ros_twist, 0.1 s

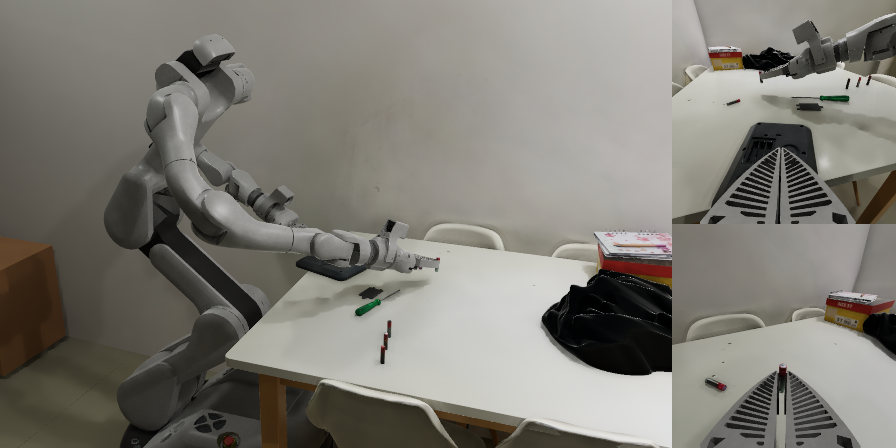R 623 108 67, 56 75 -35, 81 -58 5, 8. L 265 130 56, 87 -21 -44, -24 -97 0, 0. Camera 967 -1675 838, -32 89 -34, 94 34 0

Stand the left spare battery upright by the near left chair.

right_twist: {linear: {x: 0.002, y: 0.029, z: -0.042}, angular: {x: 0.11, y: -0.02, z: -0.05}}
right_gripper: {position: 0.000}
left_twist: {linear: {x: 0.000, y: 0.000, z: 0.000}, angular: {x: 0.00, y: 0.00, z: 0.00}}
left_gripper: {position: 0.000}
